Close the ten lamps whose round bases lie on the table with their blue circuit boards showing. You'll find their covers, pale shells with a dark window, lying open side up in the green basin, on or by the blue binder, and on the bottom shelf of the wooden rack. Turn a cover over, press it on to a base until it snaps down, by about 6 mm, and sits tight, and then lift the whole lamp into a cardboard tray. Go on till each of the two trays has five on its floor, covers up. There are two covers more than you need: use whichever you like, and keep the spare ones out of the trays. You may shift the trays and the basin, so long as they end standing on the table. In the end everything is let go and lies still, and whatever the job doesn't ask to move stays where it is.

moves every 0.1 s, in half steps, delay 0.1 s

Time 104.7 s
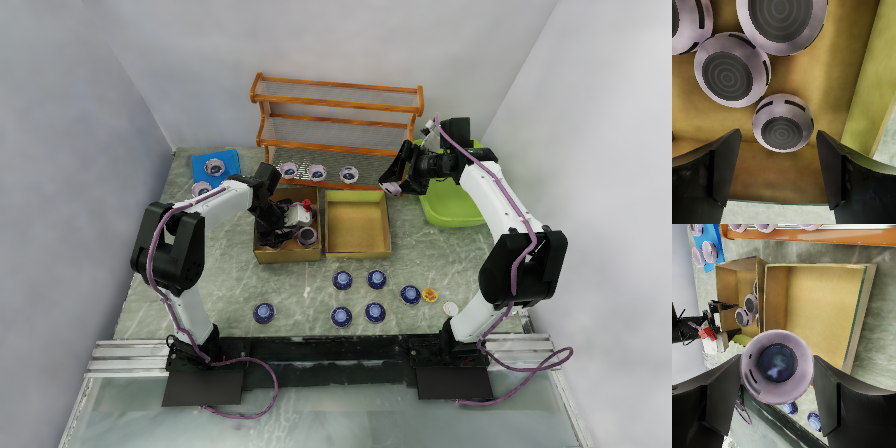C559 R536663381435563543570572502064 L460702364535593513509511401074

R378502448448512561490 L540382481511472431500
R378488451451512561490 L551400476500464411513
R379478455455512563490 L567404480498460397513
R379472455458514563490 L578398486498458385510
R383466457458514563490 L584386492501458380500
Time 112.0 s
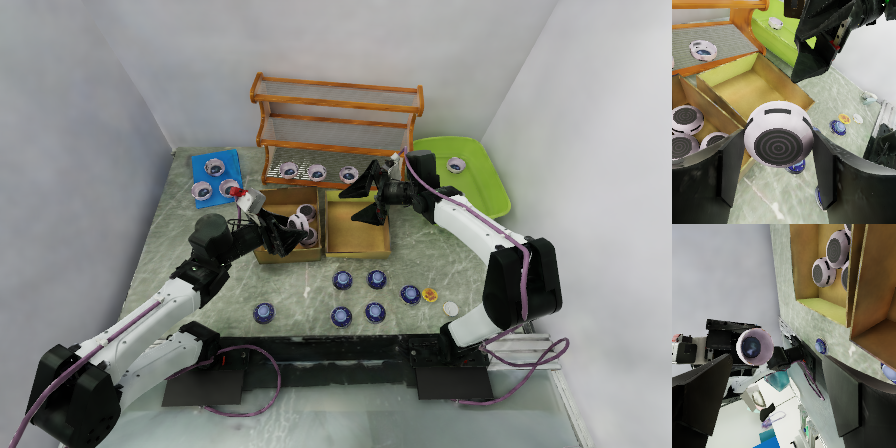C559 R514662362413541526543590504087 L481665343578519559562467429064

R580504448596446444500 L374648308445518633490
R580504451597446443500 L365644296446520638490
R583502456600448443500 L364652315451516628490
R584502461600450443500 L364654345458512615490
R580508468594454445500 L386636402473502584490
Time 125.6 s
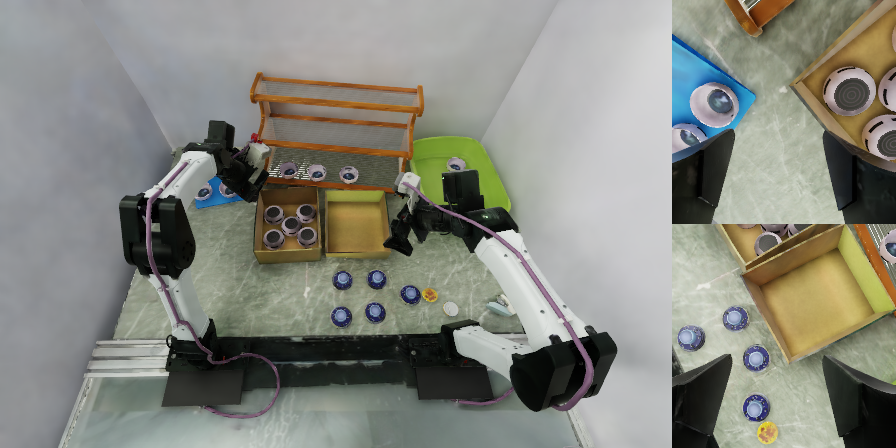C559 R537663347428559536545501589087 L432693398518585549585512449087

L404506584540380475500
L416508578537394478500
L425508575534406481500
L442506561529430486500
L455500546524448491500
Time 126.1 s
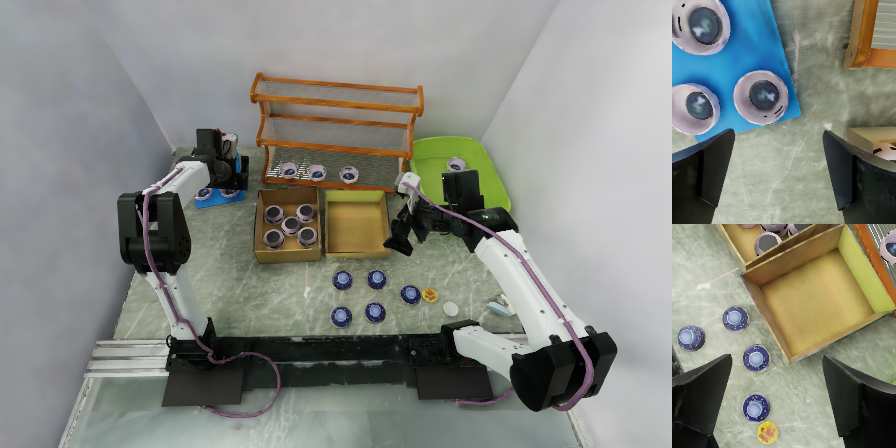C559 R537663347428559536545501589087 L419700407492577563600505507087

L468490533520464495500
L475482529517476498500
L480482525514484500500
L483484522511488500500
L483484519511490500500
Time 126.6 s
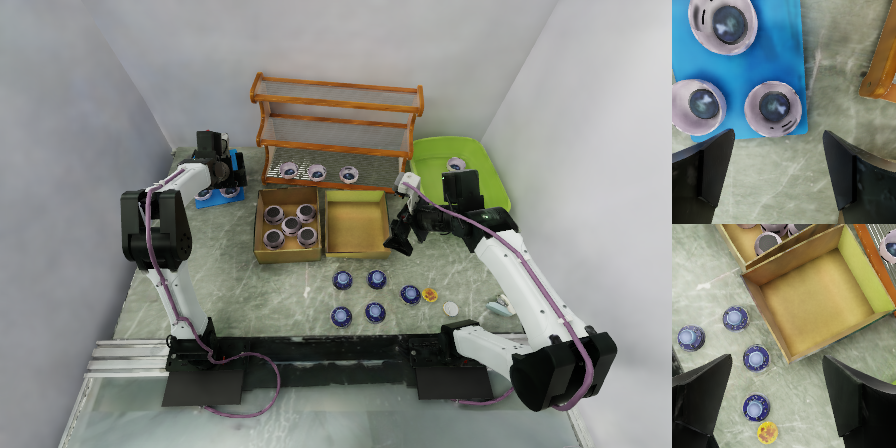C559 R537663347428559536545501589087 L417700409488576564599502516087

L484482521511490500500
L485482520510492502500
L490486515508494503500
L496488513507498502500
L500490508
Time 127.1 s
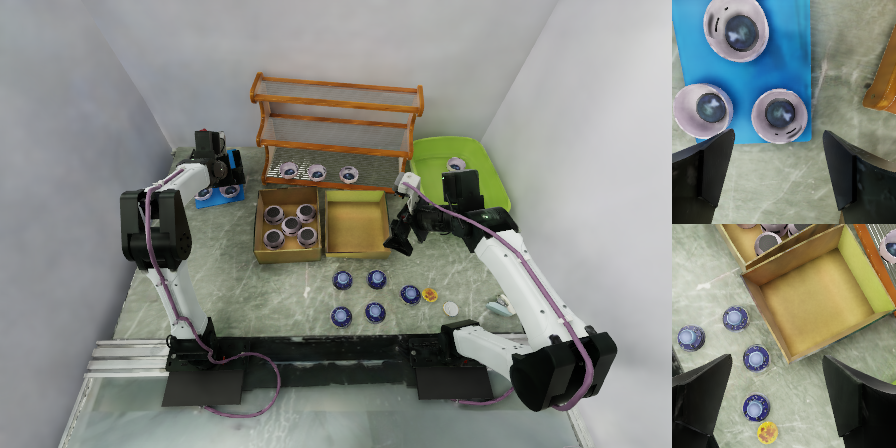C559 R537663347428559536545501589087 L415699411484573567598502521087

L501494504
L501496501
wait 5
L501504501503500500500
L500510503508500500500
L498524507513500502500
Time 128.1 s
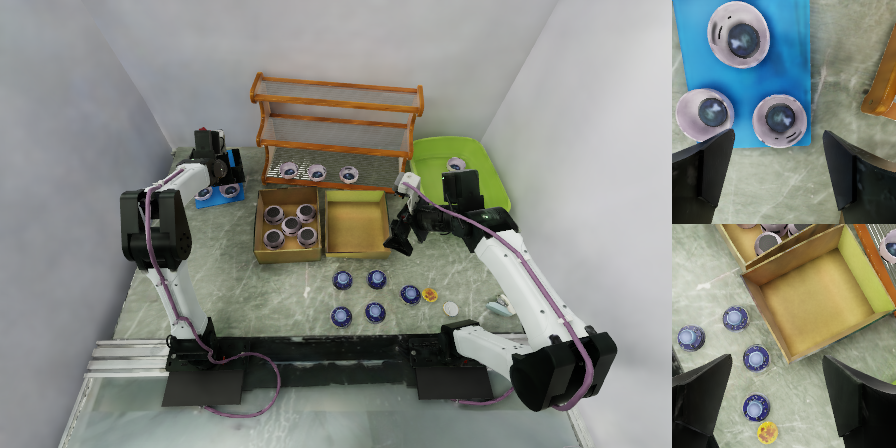C559 R537663347428559536545501589087 L415698412484571569598502521087

L497542506516500502500
L496546507514500503500
L496544513514500503500
L496540513510500502500
L496540507
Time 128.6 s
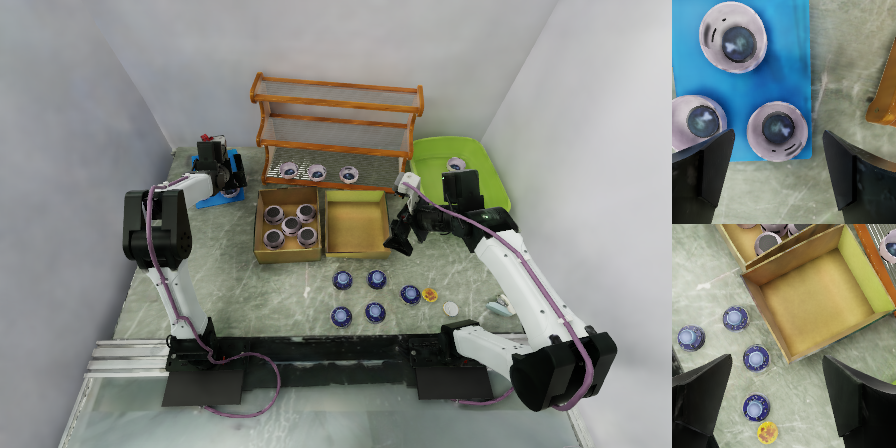C559 R537663347428559536545501589087 L415705414484565574598500521087

L496536501
L496530499
L497526494
L497524491
L497524489
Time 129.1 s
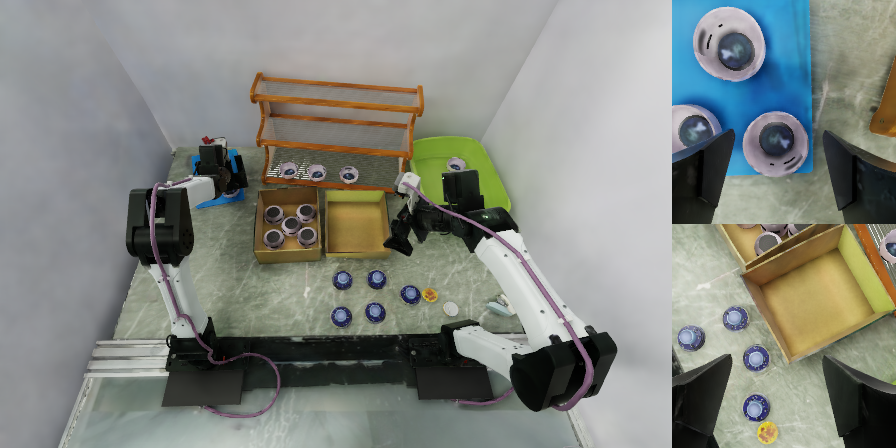C559 R537663347428559536545501589087 L415706416483563576598500521087

L499526487
L499526487
L499524487
L499516493
L499504496
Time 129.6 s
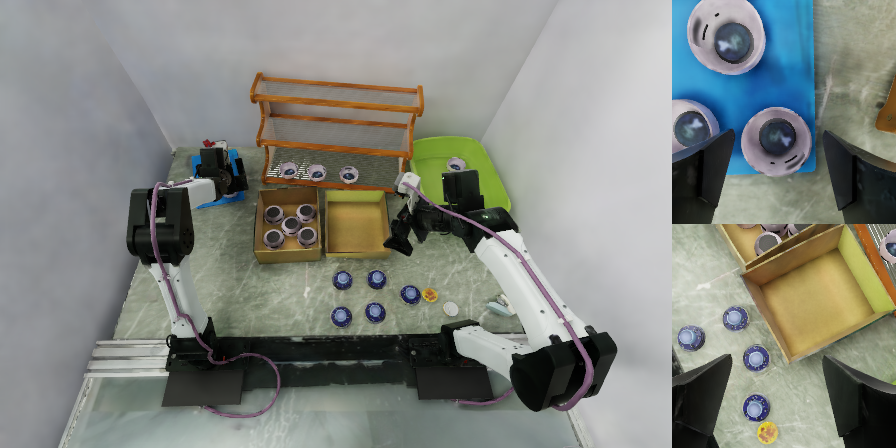C559 R537663347428559536545501589087 L415709414483565574598500521087

hold
hold
hold
L499496501
L499496501
hold
hold
L501496501
L501496501
hold
hold
hold
hold
L501496501
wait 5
R499500501 L501496501500500500463
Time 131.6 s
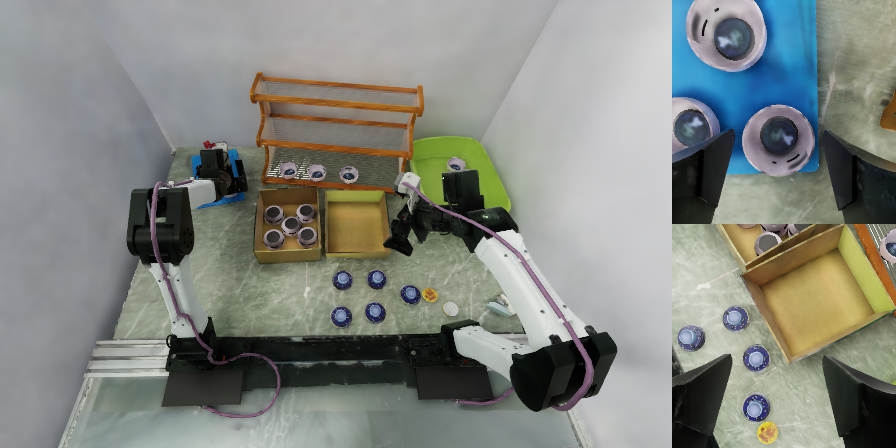C559 R537663347428559536545501589087 L414710414483565574598501521087

R499500501 L501496501500500500463
R491496503501502507500 L501496501500500500473
R483494505500504514500 L500496500500500500486
R467488512499508534500 L499496501500500500486
R452476516500510550500 L499494501500500500486
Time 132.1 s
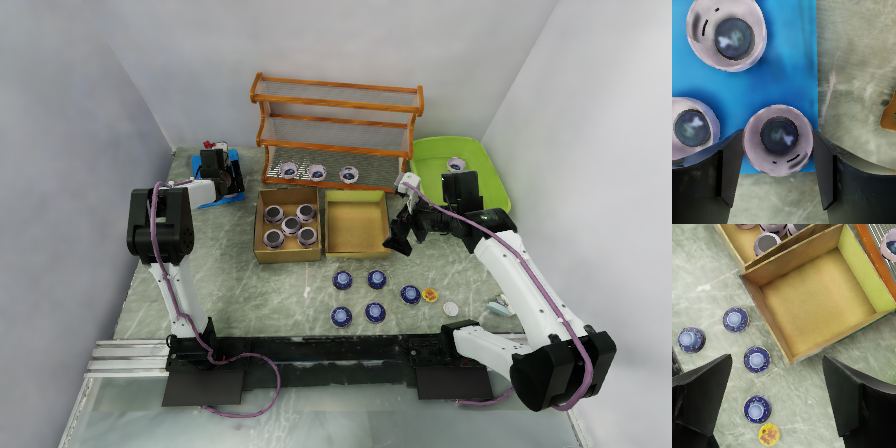C559 R536665348425555537548506588087 L414710414483565574598501521064

R437462521503514567500 L500480500
R429444530507516577500 L501466501
R423432535510516582500 L510436496499502496490
R420422538511516587500 L517406492499502490490
R417414535514516587500 L546380475493504473490
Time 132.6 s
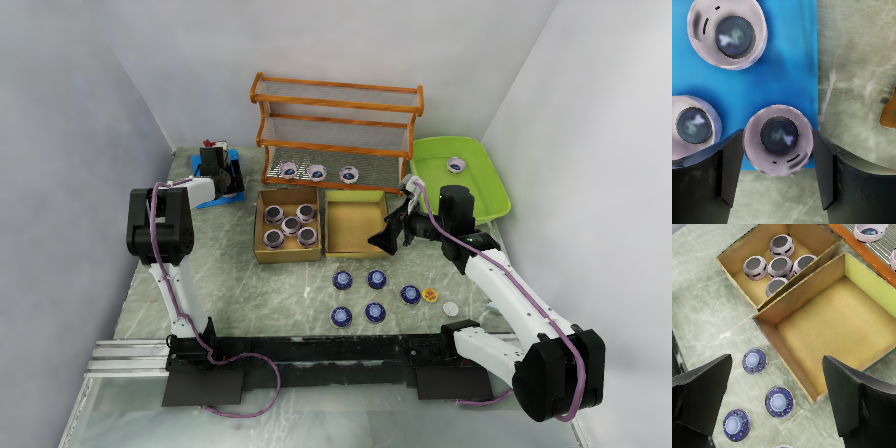C559 R528666351416529545553528580087 L414706413483567572598501521064

R419412537514516587500 L573370460487504454490
R427416540514518578500 L612388434476508432490
R433416540514518570500 L642416411465510417490
R445420539517518553500 L668446389455514407490
R457424533518516539500 L681462379450516401490
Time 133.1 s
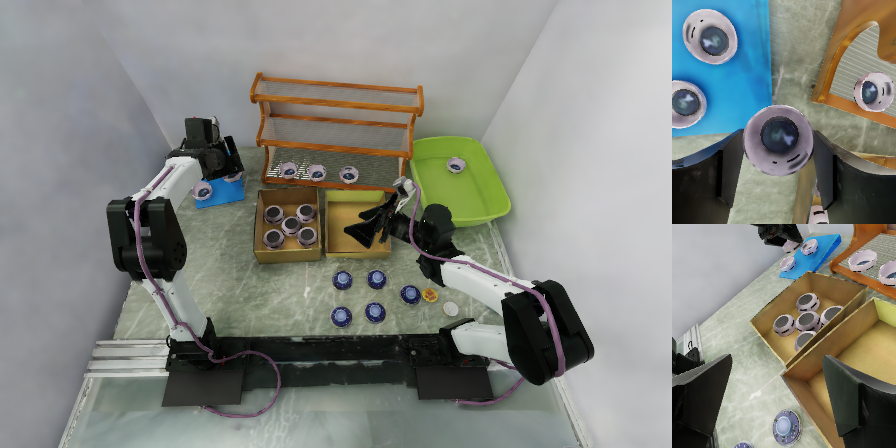C559 R513663356413499550544547577087 L429683407507573568594472520064

R470436526518512527500 L685460378450516399490
R478448524515510519500 L685450381453514399490
R484454521514508514500 L686442382454514397490
R487454518514508512500 L685442378454514397490
R490452515513506510500 L683444379453514396490
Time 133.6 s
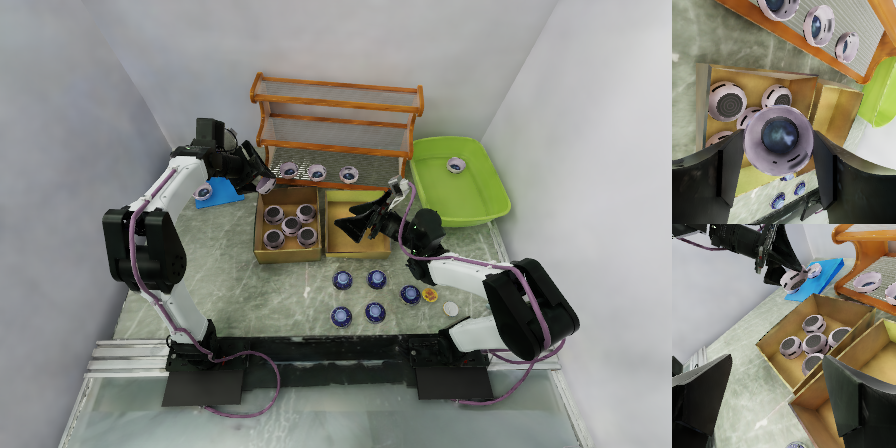C559 R510661358416491553543549576087 L464675385555570546565430528064

R488454514513504510500 L678438388455514396490
R491456514511504509500 L667430400461514399490
R493458513511504509500 L657422413465514403490
R491460511511504509500 L626422432473512417490
R491460511511504509500 L599426447480510430490
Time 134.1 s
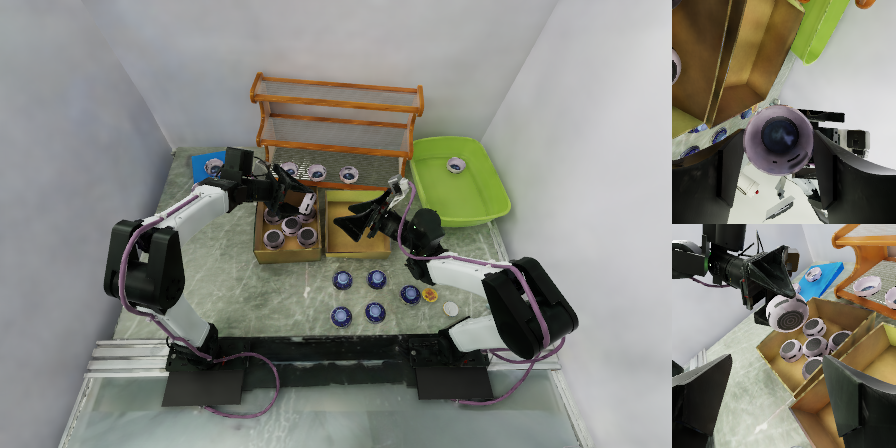C559 R509660358416490553543548576087 L491670369584545530529416545064

R493464510510504507500 L560434467488508447490
R496476507507504504500 L539446477494506462490
R500490503 L519458485498506474490
L512472483500506483490
L506484480500508489490
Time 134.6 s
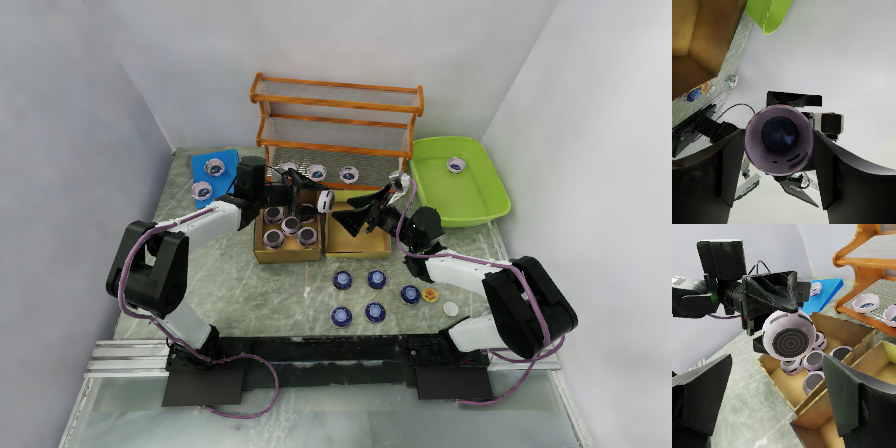C559 R508655360418485555543546578087 L499662367591528530511413549064

L505492479497508491490
L503494477497510494490
L505496476497510494490
L503498477499508496490
L502498484500506497490
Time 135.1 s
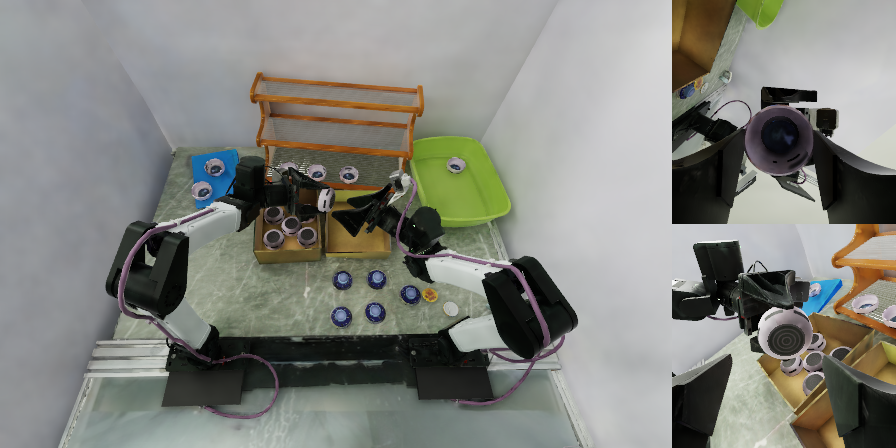C559 R508655360418485555543546578087 L499661365593526527510414549064

L502498493
hold
hold
hold
hold
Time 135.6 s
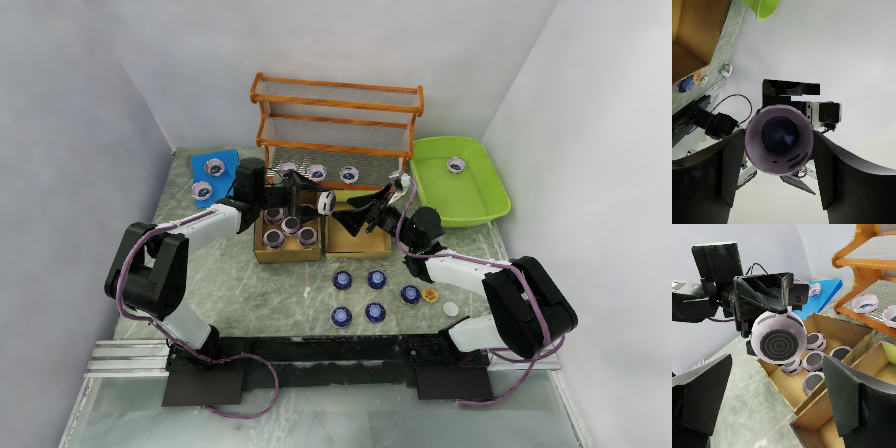C559 R508656360417485554543546578087 L500661364593525526510413549064

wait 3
R494502503500498500500
R489504505
R474506514501496504500
R461506523503496506500
R454504530501496507500
R457494530504498507500
R471484525505500509500
R480482522504502507500
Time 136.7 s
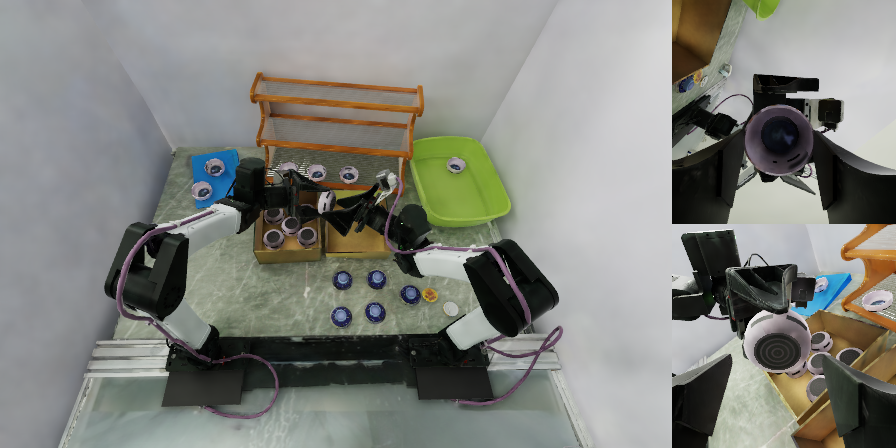C559 R500658362415484551539547579087 L500661364593525526510413549064

R490488518503504506500
R493490515501504504500
R496494513
R497496514
R497496514
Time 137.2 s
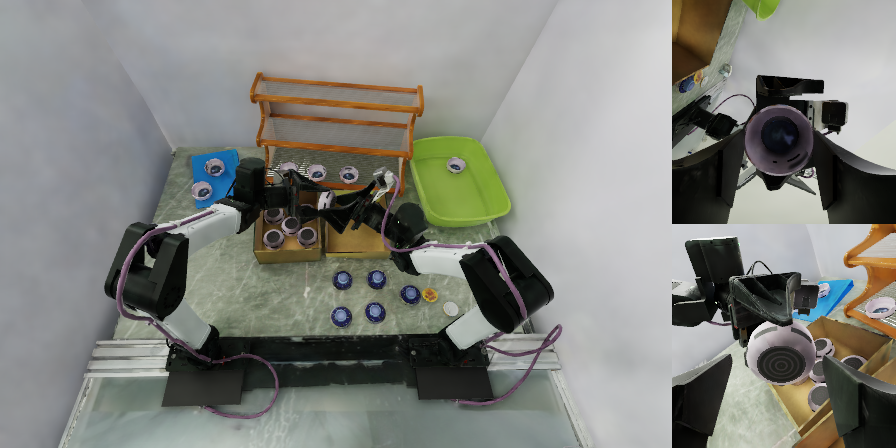C559 R500657363416483551539546579087 L500661364593525526510413548064

R497496514
R497496511
R498496507
R500496503
hold
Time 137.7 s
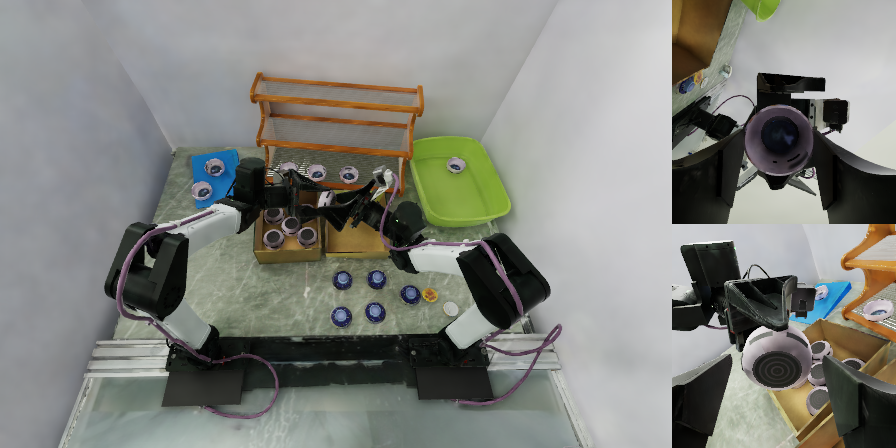C559 R499657364417482552540547579087 L500661364593525526510413548064

hold
hold
hold
hold
R500502500500500500463
R500502500501500501463
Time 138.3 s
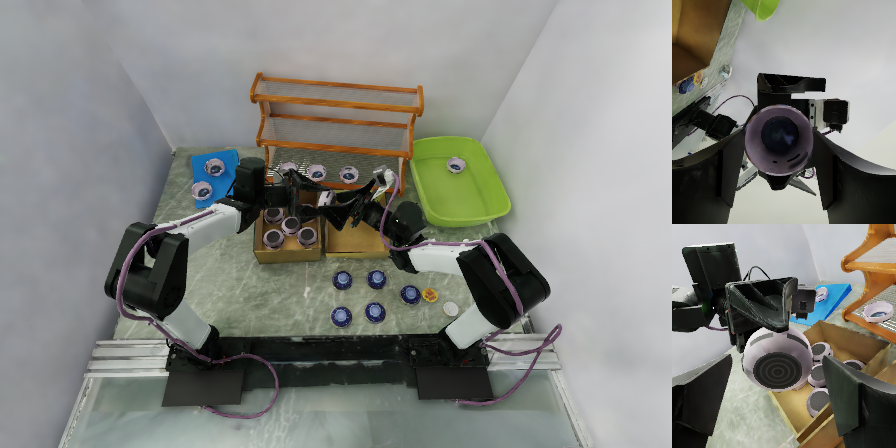C559 R499657364417482552540547579077 L500661365593525526510413548064

R500500500501500501473
R500500500501500501487
R500500500501500501487
R500500500501500501487
L500500500497500500524
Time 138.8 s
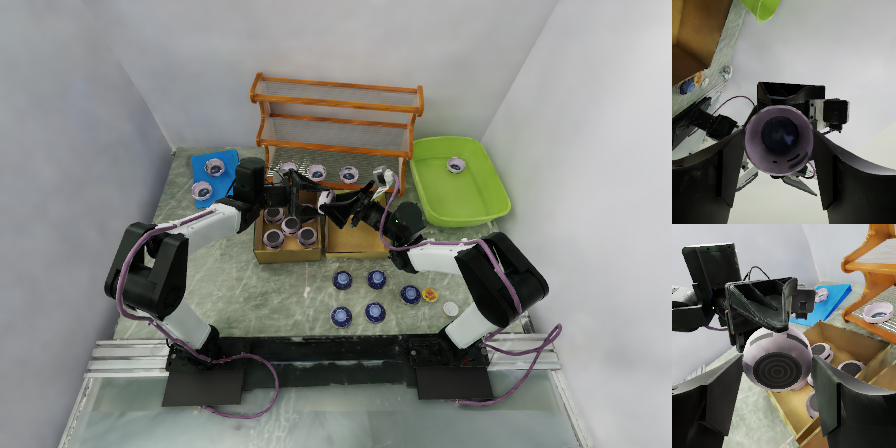C559 R499657365417481552539546579064 L499661365593525527510413548065

L500500500497500500524
R509500495 L489502503497500500521
R519500490499500499490 L479506507
R533512477489504486490 L446516519501500510500
R545524463481508474490 L417524529505500520500
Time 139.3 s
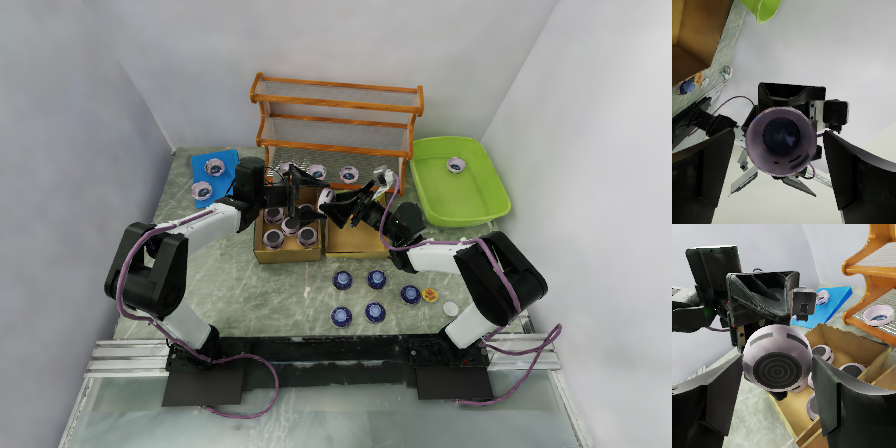C559 R499656364417481552539547579064 L498661365593526527510413549087

R546546442463514453490 L380542543512498538500
R545574437452520433490 L362560544516500554500
R539618434432528412490 L349582537514502567500
R533650430421530398490 L344598531513502577500
R538666427413534387490 L340608527511500584500
